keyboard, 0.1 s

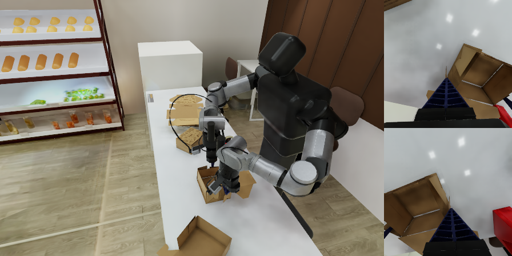R 117 808 822, 1 100 -1, 4 1 100, 2. L 170 808 639, -1 100 1, -62 -1 78, 2. Camera 879, 0 56 83, 100 -1 0

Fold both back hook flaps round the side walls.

R> s4 q5 x2 L> a2 w4 e7 x2
